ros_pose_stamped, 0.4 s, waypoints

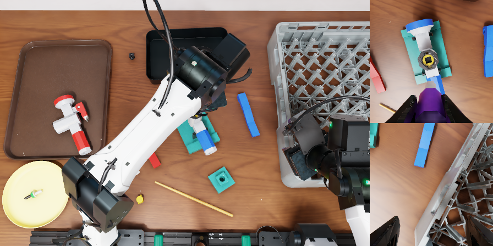R 226 -222 183, 50 16 -85, 50 -86 13, 56. L 319 13 237, 27 2 -96, 19 -98 4, 20. Camera 29 38 898, 34 1 -94, 1 -100 0
right_pose: {position: {x: 0.2264, y: -0.2225, z: 0.1831}, orientation: {x: -0.925, y: -0.265, z: -0.273, w: 0.009}}
right_gripper: {position: 0.0556}
left_pose: {position: {x: 0.3194, y: 0.0135, z: 0.2370}, orientation: {x: 0.986, y: 0.098, z: 0.138, w: 0.006}}
left_gripper: {position: 0.0197}

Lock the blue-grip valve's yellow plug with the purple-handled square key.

right_pose: {position: {x: 0.2266, y: -0.2224, z: 0.1833}, orientation: {x: -0.925, y: -0.265, z: -0.273, w: 0.009}}
right_gripper: {position: 0.0562}
left_pose: {position: {x: 0.3396, y: 0.0225, z: 0.2062}, orientation: {x: 0.969, y: 0.208, z: 0.130, w: -0.021}}
left_gripper: {position: 0.0084}
